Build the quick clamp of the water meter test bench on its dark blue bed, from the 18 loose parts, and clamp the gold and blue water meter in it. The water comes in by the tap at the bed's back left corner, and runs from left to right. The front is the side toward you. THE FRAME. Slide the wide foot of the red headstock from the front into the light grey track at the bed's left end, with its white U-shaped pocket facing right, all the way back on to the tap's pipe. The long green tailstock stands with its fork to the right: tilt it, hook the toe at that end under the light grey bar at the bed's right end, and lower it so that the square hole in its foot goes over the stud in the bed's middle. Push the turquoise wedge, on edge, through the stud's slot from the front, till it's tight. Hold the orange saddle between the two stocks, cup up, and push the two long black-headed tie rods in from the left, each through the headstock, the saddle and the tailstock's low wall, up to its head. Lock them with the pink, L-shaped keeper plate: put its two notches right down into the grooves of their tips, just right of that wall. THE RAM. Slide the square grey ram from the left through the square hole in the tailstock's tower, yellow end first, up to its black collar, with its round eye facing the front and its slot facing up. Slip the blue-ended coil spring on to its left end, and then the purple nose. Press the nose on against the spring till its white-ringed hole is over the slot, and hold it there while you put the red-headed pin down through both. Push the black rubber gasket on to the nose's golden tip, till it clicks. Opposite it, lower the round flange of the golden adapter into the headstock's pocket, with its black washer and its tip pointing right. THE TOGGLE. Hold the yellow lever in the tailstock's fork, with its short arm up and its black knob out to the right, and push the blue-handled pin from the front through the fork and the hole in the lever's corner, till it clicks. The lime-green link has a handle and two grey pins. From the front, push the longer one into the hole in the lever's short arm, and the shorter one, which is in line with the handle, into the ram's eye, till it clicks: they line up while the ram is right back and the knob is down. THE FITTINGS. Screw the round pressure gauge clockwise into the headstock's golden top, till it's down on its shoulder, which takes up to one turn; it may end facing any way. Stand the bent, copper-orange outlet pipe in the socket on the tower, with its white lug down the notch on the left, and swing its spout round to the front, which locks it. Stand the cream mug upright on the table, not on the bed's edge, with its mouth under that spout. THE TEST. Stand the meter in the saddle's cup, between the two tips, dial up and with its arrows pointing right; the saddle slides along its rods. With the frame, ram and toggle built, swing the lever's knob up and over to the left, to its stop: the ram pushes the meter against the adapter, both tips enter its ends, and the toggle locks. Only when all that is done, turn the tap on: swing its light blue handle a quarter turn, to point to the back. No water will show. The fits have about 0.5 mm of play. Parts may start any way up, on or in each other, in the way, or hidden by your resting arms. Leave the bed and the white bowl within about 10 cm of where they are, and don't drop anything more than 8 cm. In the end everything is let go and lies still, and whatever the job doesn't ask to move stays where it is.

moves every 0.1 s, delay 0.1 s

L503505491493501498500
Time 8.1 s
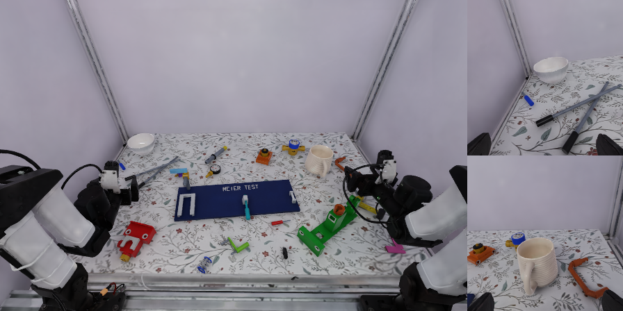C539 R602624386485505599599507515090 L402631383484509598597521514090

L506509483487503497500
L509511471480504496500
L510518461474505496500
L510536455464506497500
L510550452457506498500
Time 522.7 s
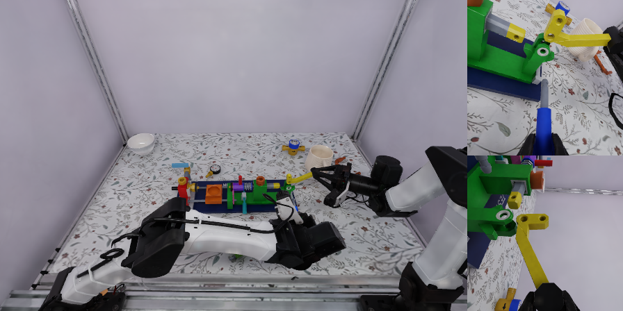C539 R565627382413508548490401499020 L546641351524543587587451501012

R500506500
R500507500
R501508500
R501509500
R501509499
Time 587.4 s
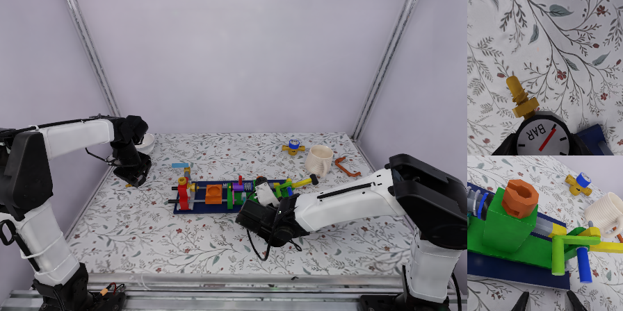C539 R533638363519548586587451509028 L418637384496599517541486590043

R526458519488497505500 L533477497499506474490
R529467524485495503500 L530480497499505476490
R528478524482492501500 L529481498499505477490
R524484524480490501500 L529480499500505477490
R521486522481489502500 L528480500500505478490
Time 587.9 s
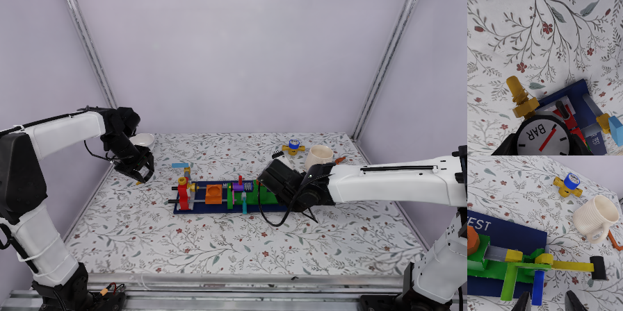C539 R544625372515559579590459513028 L427630383523596514540478589043

R520485524481488504500 L528478500501505477490
R519486524481488506500 L529477501501505477490
R517487523482488506500 L528478500501505477490
R517490524483488507500 L529478501502505477490
R517497524482487506500 L529477501502505476490
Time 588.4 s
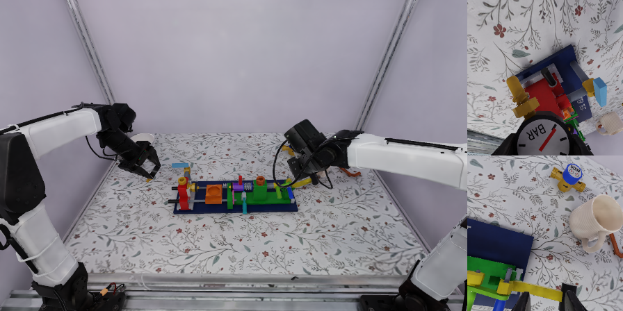C539 R555620385507574567592469524028 L435624382545589512538470588043

R515504522481487505500 L528477502502505477490
R516510524479487505500 L528477503503505476490
R516511523479487506500 L528477504503505475490
R515510522480487506500 L528477505504505475490
R516512522481488507500 L527480503503505476490
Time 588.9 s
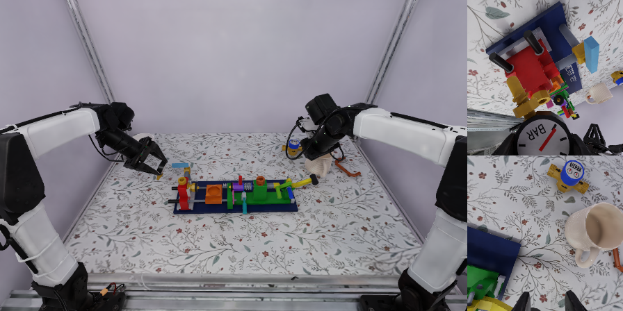C539 R565619399497585552592482535028 L443618381563577509533463587043

R516514521480488507500 L526482501502505477490
R515514520481488507500 L525485499500504478490
R516517519481489507500 L524487498499504479490
R514519514482490506500 L523488498499504479490
R511518508483492506500 L522489498500504481490
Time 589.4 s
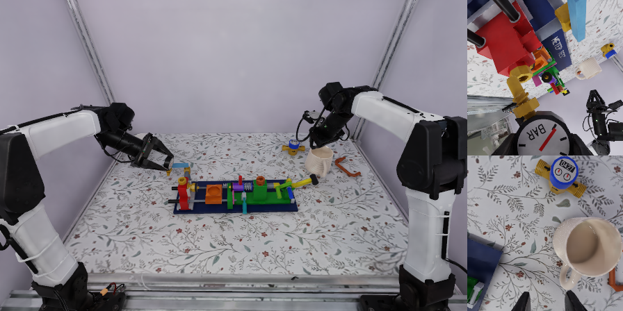C539 R574623414489593536590494543028 L449614381577563507528455585043

R505514499487493505500 L518491499500504484490
R502512496489494505500 L517493499500504486490
R500509496491495504500 L516494499500504487490
R500507503494496504500 L516497498499504488490
R501509503494497504500 L515499497499503489490
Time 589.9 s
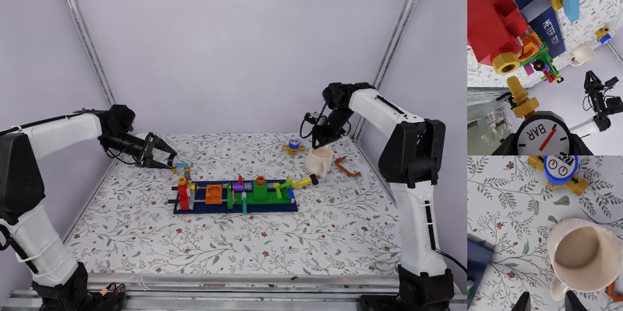C539 R578627419485595526588501547028 L452612382584554506525451584043

R502510499494498503500 L514499497499503489490
R501509498494498503500 L513502497498503490490
R499508497495498503500 L513501496499503491490
R498508498496498504500 L513503496498504492490
R498510498496498504500 L512505495498504492490
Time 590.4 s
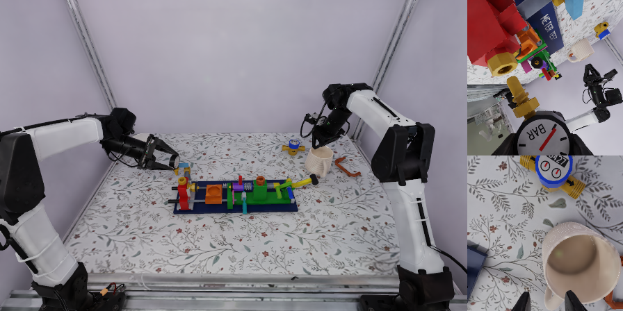C539 R579630421484596523588503547028 L453613381586550506522451584043

R498508497496498503500 L512503495498504492490
R498506497496498503500 L511503496498503493490
R497504497497498503500 L511502496498503493490
R497502495497498503500 L510501497498503494490
R497501495497498503500 L510500496498503494490
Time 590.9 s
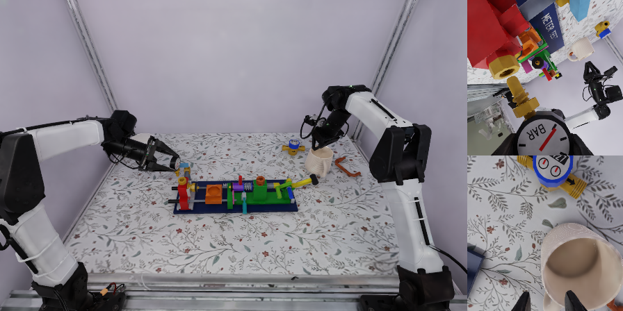C539 R580632422484596522588504547028 L453614381587549506522450584043

R497501495497498503500 L510500496498503494490
R498501495498498503500 L509501497498503495490
R498502497 L506501498498502496490
R499502497 L503501500
R499502497 L501503501
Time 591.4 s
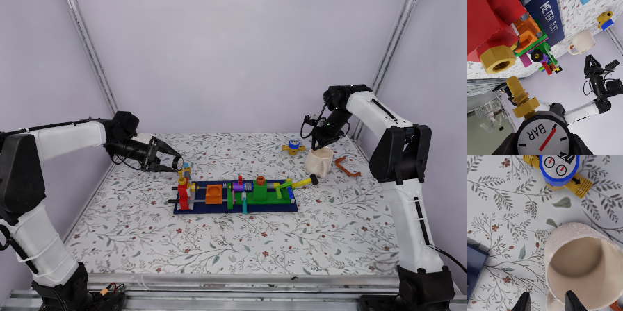C539 R579632421481596520587507549028 L456613380590544503522450584043

R500502498 L500504501
L499504500
L499503500
hold
hold
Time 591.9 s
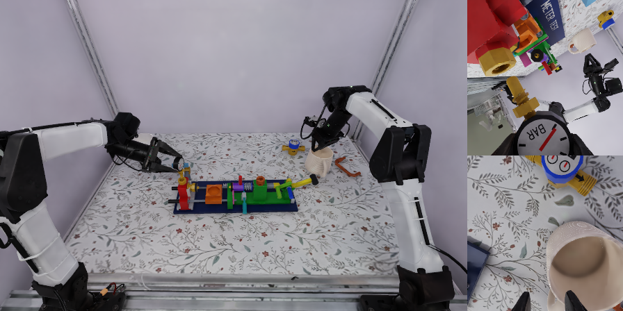C539 R579633421480596519587508549028 L456614380590543503521451584043

hold
L499502500
L500504500
L500505499
L500505499
L499504500
L499503500
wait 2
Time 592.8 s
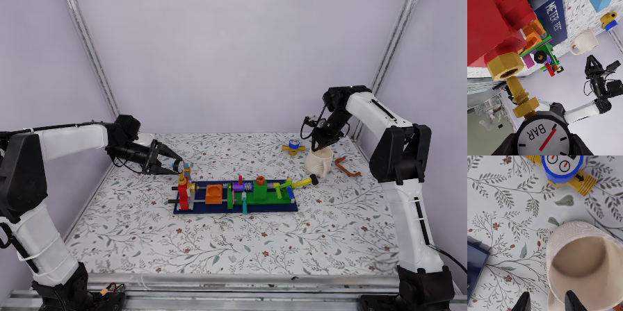C539 R579633421480596519587508549028 L456616379590544502521452585043

hold
hold
hold
hold
hold
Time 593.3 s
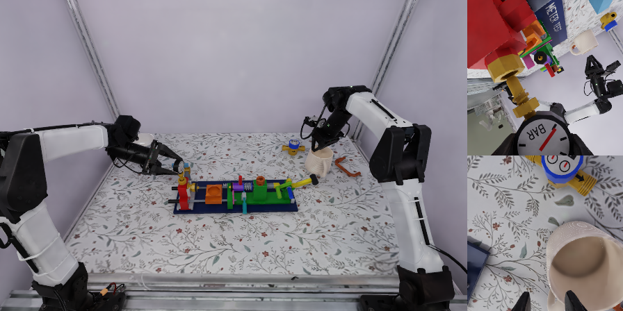C539 R579633421480596519587508549028 L456616380590544502521452585043

hold
L500501501
L500502501
L500503501
L500503500501500501490
L500504500
L500504500
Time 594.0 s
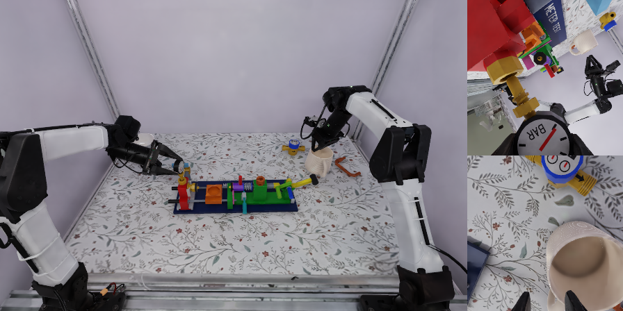C539 R579633421480596519587508549028 L456617380590543502521451584043

L500503500
L500503501
L500503501
L500503500
L500503500
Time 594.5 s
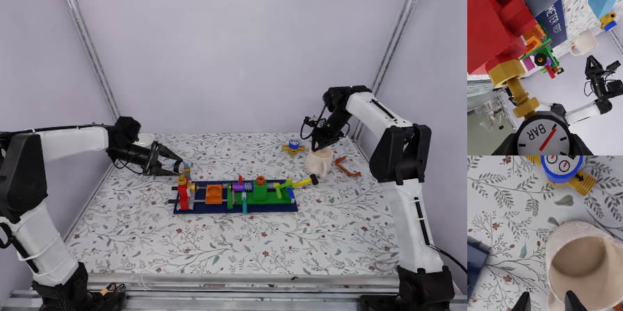C539 R579633421481596519587508549028 L456617380590543503521451584043

L500503500
hold
hold
L500502501501500502490
L500503502
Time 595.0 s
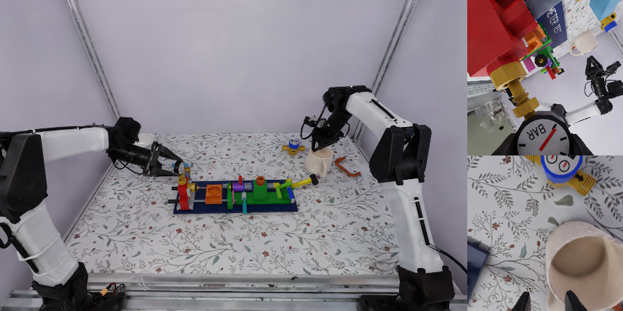C539 R579633421481596519587508549028 L456618380590544503521450584043

L500506502
L500507501
L500509501
L500510500
L500510500
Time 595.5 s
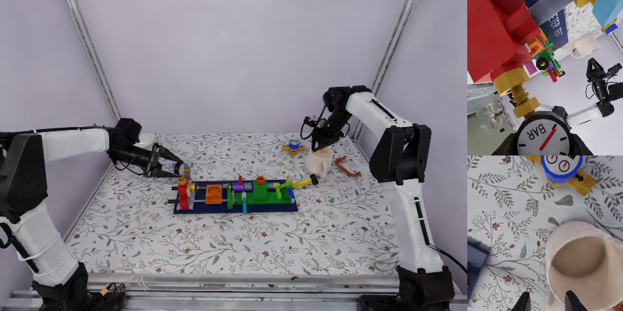C539 R579633421481596519587508549028 L456620380589545503522450584043

L500508501
L500506501
L500505501
L500504501
L500504501
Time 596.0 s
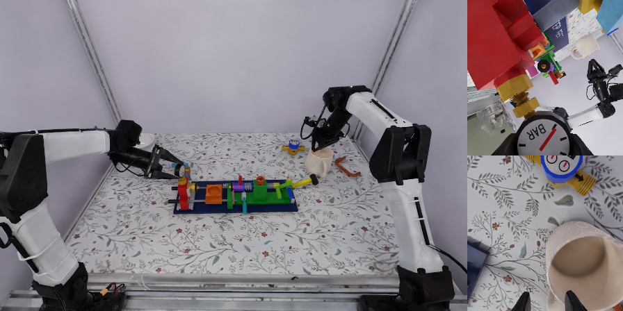C539 R579633421481596519587508549028 L456621380589545503522450584043

L500504501
L500503500
L500503500
L500503500
L500503500
L500503500
L499503500
L499503500
L499503500
L499503500
L499503501
L499501501
L499500501
L499500501500500500518
L499500501500500500518
L500500501500500500517
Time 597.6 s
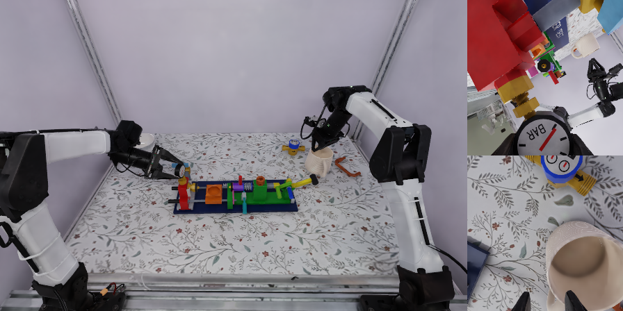C539 R579633421481596519587508549028 L456622380590544503522450584051

L500496500
L500492499
L500491500
L500491499
L493488497
L486485496501501499500
L478482495
L471479497
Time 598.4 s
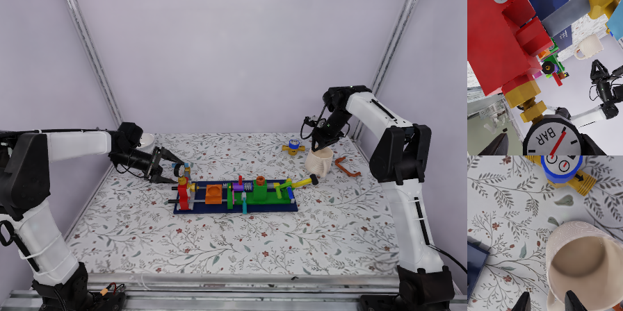C539 R579633421481596519587508549028 L455622379589545501524451584060

L469481498498499500500
L471485496495498501500
L478483495494497504509
L482480497494496508509
L489481498495494515506
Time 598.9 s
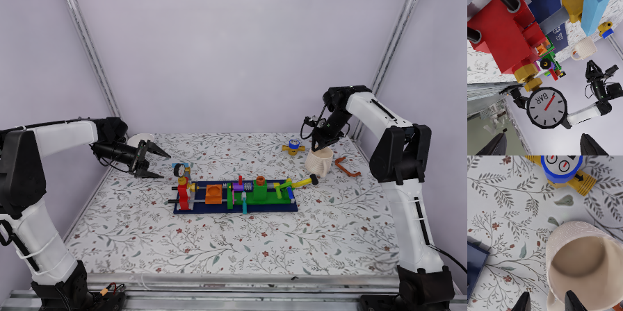C539 R579633421481596519587508549028 L446616380588548504523451584065

L494482498495493520500
L499487495494491524500
L503490494492490526500
L505495495492489528500
L502498497492487529500
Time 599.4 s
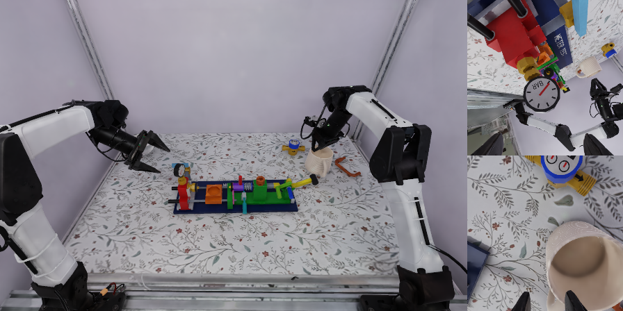C539 R579633421481596519587508549028 L446611379574567507529459586068

L500501498492486529500
L499502499493485528500
L499505500493485528500
L499509502492485528500
L499513503492485528500
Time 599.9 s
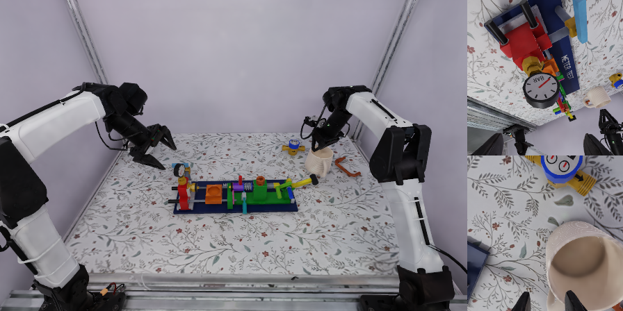C539 R579633421481596519587508549028 L451607379550586511532470590068

L497515502492485528500
L496514501493486528500
L496512500494487527500
L496511501495488523500
L495511500496490518500
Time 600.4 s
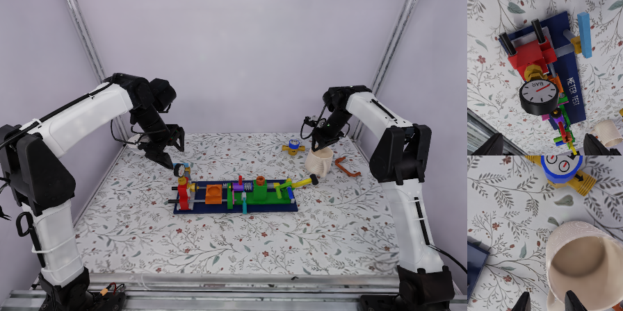C539 R579633421481596519587508549028 L456610380523597510530483594068

L493510500497491515500
L494510500498493512500
L496510501498495510500
L497511501498496509500
L497509501497497507500
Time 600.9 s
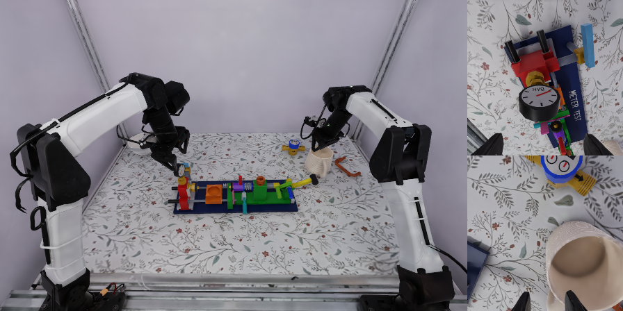C539 R579633421481596519587508549028 L457612380511599511527487595068

L496507501498496506500
L494506501498496505500
L494505500498497505500
L494505500498497504500
L494505500498497504500
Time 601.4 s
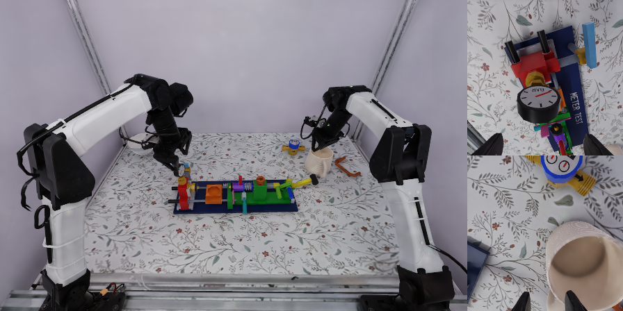C539 R579633421481596519587508549028 L457613380509599510527488596068

L495505500499497504500
L497503500499498503500
hold
hold
hold
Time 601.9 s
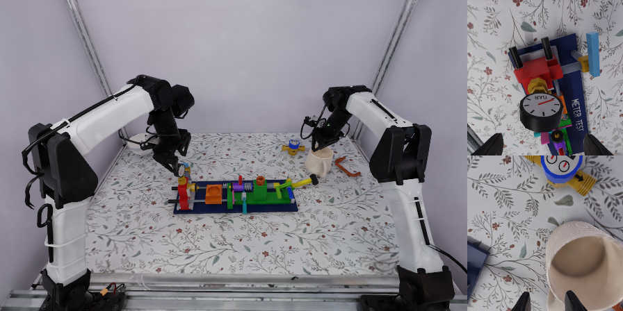C539 R579633421481596519587508549028 L456614381505599509525490596068

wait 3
L501507500498502500500
L500513501497504502500
L500519501495505502500
L500523500495506503500
L500521499495505503500
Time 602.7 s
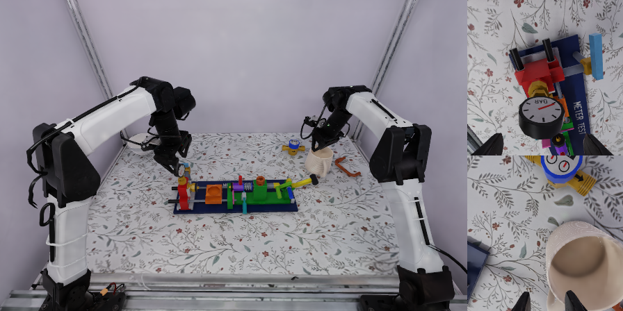C539 R579633421481596519587508549028 L456616381504600506526493596068

L500518498496505502500
L501515499497504501500
L500515499497504501500
L500515499496504501500
L501514500497504501500
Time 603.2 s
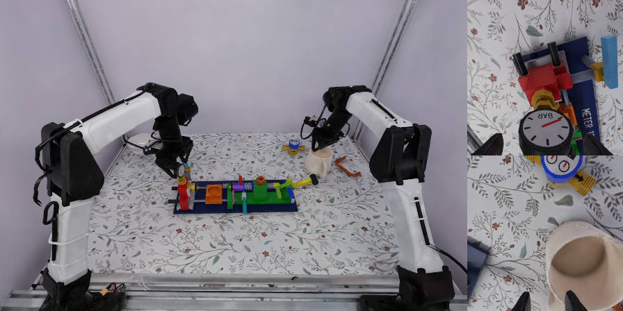C539 R579633421481596519587508549028 L455621380501600502528498596068

L501512500497504501470
L501509500498503500470
L501507499499504500480
L501507499499505500495
L501507499499528500495
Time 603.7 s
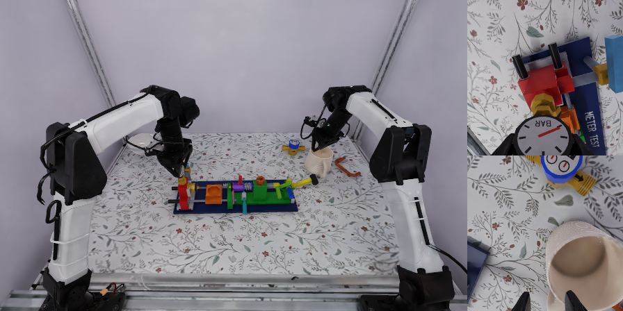C539 R579633421481596519587508549028 L456622380500600501530499596044

L500507499499550501495
L500507499499569501505
L500507498500579501500
L500507499500584501500
L500507499500586502500
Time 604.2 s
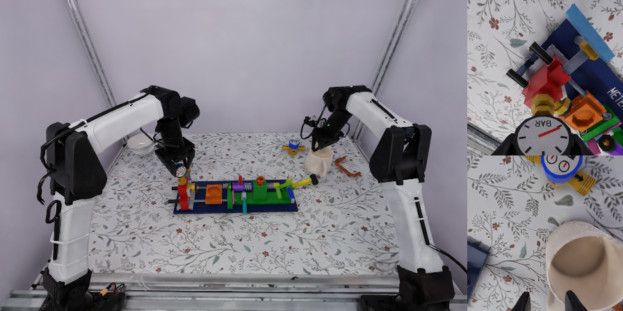C539 R579633421481596519587508549028 L456623380500600500578499563044

L500506499500587502500
L500506499500588502500
L499506499501589501500
L499506499501589501500
L500506500501566501500
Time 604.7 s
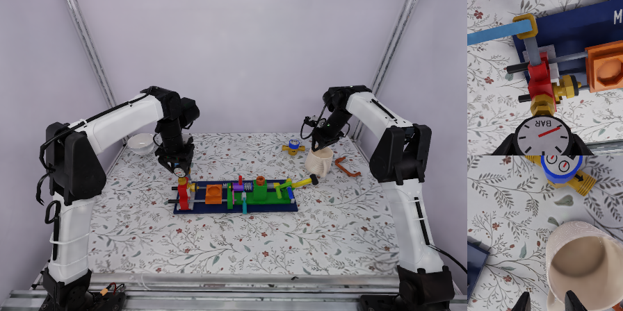C539 R579633421481596519587508549028 L455623380500600500595500470044

L500505500500543500500
L500505500500523500500
L501505500500512500500
L501505500500507500500
L501505500500504499500
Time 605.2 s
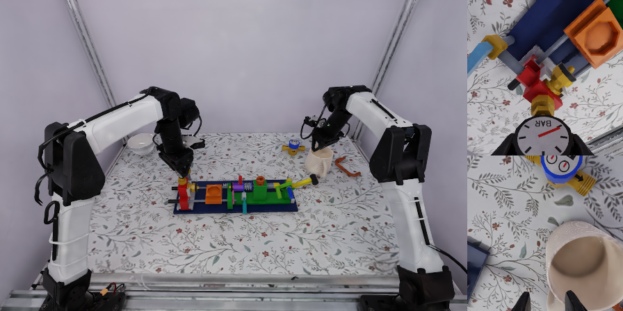C539 R579633421481596519587508549028 L455623380500600500573500432044

L501505500
L501505500
L501505501
L501504501
L501505501
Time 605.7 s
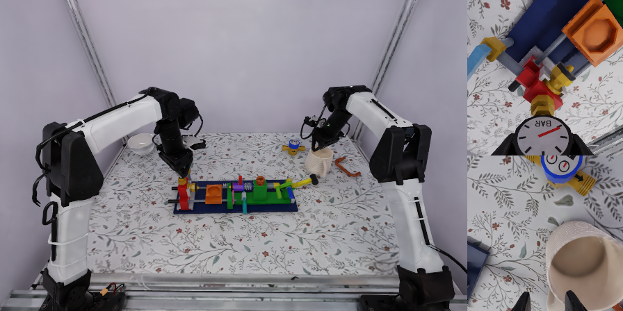C539 R579633421481596519587508549028 L455623380501600501571500429044

L501505501
L500504501
L500506501499500500500
L501507502499501500500
L500507502499521500500
L500507502499541501500
L500507502500557501500
L501507502500566501500
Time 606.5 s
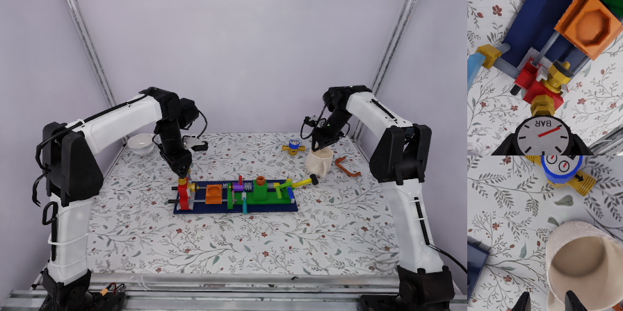C539 R579633421481596519587508549028 L455623380500600501555500416044

L501507502500570501500
L501507501500572501500
L500507502500573501500
L501506501499574501500
L501506501499575501500
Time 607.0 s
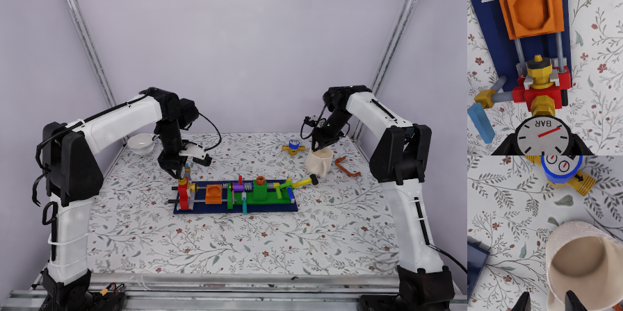C539 R579633421481596519587508549028 L455623380500600501478501402044

L502506501499576500500
L502506501499556500500
L502505500498535499500
L503505500498518499500
L502505500498508499500
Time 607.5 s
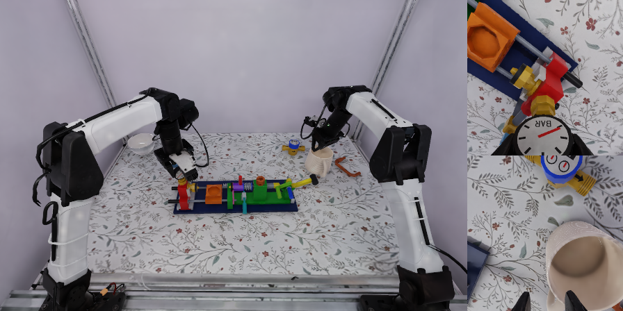C539 R579633421481596519587508549028 L455624380499600501421500439044

L502505499497504499500
L502505499497501499500
L502504499497500499500
L503504499497499499500
L503504500498499498500
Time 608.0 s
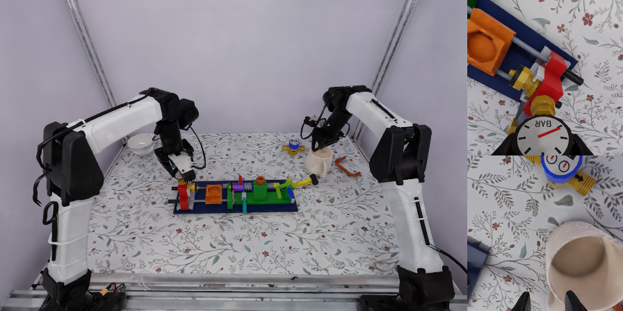C539 R579633421481596519587508549028 L455624381499600501417500444044

L503504499498498498500
L503504499498498498500
L502504498498498499500
L502504498498498499500
L502504498498498499520
L502504499498499499519
L501502499498499499515
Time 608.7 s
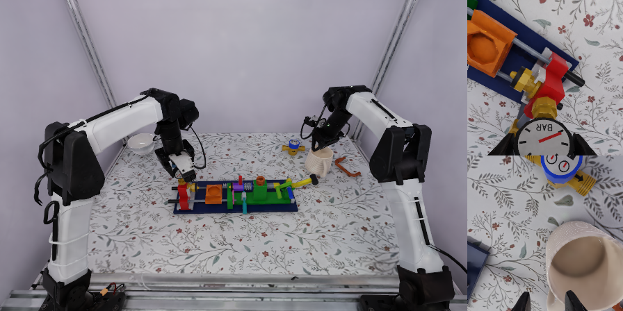C539 R579633421481596519587508549028 L455626381500600499417500444055

L498492500
L497486501504499500500
L497486501504499500500
L497486501504476500500
L497486501503454500500
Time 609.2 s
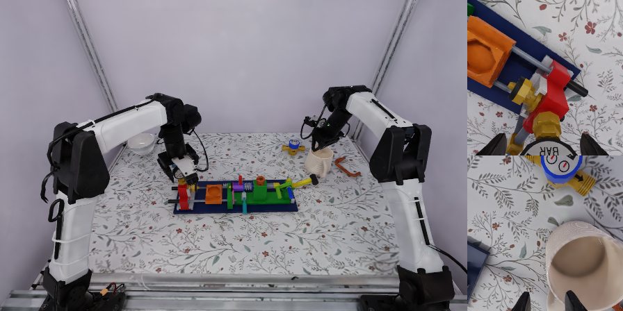C539 R579633421481596519587508549028 L456629380501600496418498443063

L497487501503435501500
L497491501501425501500
L497494501501420501500
L497494501501418501500
L497494501501416501500
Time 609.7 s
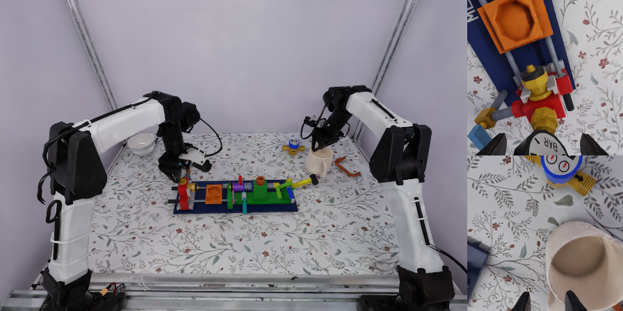C539 R579633421481596519587508549028 L456627380502600497477498403063

L497494501501416501500
L498494501501415501500
L498494501501415501500
L498494501501415501500
L498494501501415501500
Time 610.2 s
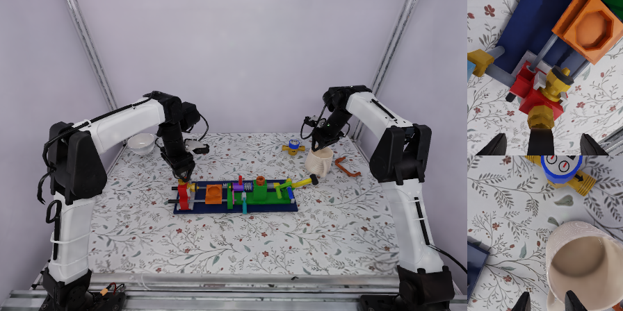C539 R579633421481596519587508549028 L456627380501600498568497427063

L498494501501415501500
L498494501501415501500
L499494501501416501500
L499494501501416501500
L499494501501438501476
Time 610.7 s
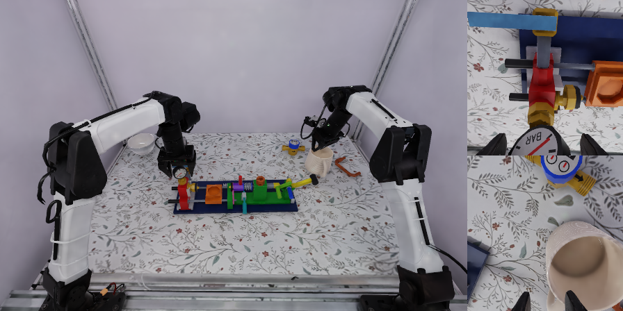C539 R579633421481596519587508549028 L456627380501600497599499516063

L499494501502460501476
L499494502502480501484
L500494502502490501495
L500494502502495501495
L499494502502498501495
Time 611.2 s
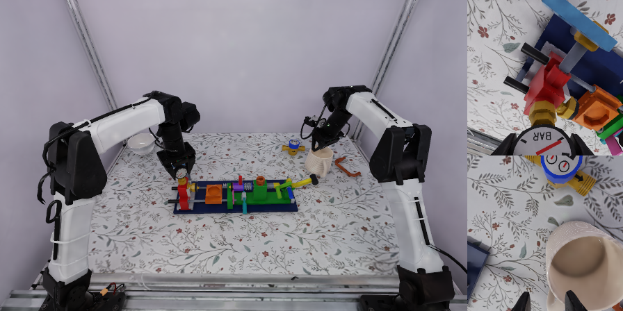C539 R579633421481596519587508549028 L456627380501600497583500555044

L500496502503502501505
L500497502504505502500
L500497502504527502500
L499497502505549502500
L499497502504568501500
